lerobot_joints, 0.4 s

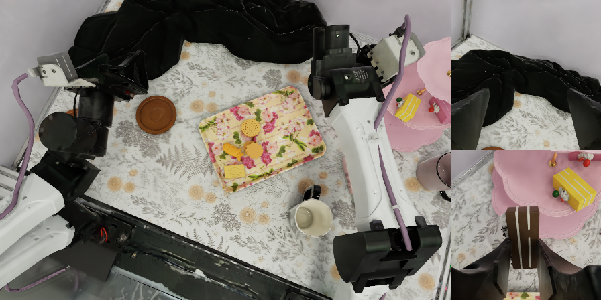R joints 26 131 123 -52 59 54, 522 -189 180, 61 -65 -44, -72 -69 2, 27. L joints -14 56 24 38 -27 -21, 351 299 258, 96 26 10, 20 -90 39, 86. Camera 153 2 765, 19 8 -98, 36 -93 0
{"right_j1.pos": 25.9, "right_j2.pos": 131.1, "right_j3.pos": 123.0, "right_j4.pos": -51.8, "right_j5.pos": 59.4, "right_j6.pos": 54.4, "right_grip.pos": 31, "left_j1.pos": -13.6, "left_j2.pos": 56.3, "left_j3.pos": 24.1, "left_j4.pos": 37.8, "left_j5.pos": -27.4, "left_j6.pos": -21.1, "left_grip.pos": 100}

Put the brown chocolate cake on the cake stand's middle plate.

{"right_j1.pos": 19.9, "right_j2.pos": 134.0, "right_j3.pos": 126.0, "right_j4.pos": -44.2, "right_j5.pos": 55.5, "right_j6.pos": 45.1, "right_grip.pos": 0, "left_j1.pos": -13.6, "left_j2.pos": 56.3, "left_j3.pos": 24.1, "left_j4.pos": 37.8, "left_j5.pos": -27.4, "left_j6.pos": -21.1, "left_grip.pos": 100}
